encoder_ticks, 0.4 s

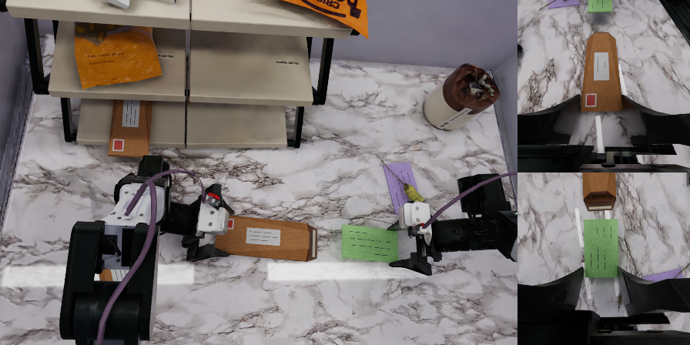R joints 2 98 56 -40 -47 -78, 299 -189 58, 6 73 -68, 99 -10 -2, 67. L joints -3 125 69 -44 71 100, 330 143 18, -11 -94 -32, -99 11 0, 80. Camera 144 210 858, 35 -15 -92, -3 -99 15
2076,3164,2691,1589,1517,1158,67,2015,3467,2836,1552,2861,3182,80

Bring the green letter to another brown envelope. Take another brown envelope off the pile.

2152,3188,2679,1692,1560,1253,56,2012,3456,2837,1558,2839,3163,67
